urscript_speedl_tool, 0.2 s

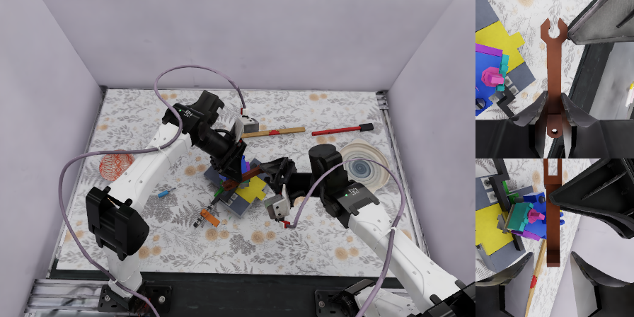R 69 688 306, -86 46 22, -32 -82 48, 41. L 0 700 307, 73 66 -20, 31 -57 -76, 14. Camera 909, 0 89 46, 100 0 0

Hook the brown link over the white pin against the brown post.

speedl(in_tool([0.013, 0.009, 0.045, 0.03, 0.02, 0.02]), a=5) # right
rq_move(142) # right
speedl(in_tool([0.000, 0.000, 0.000, 0.00, 0.00, 0.00]), a=5) # left
rq_move(255) # left
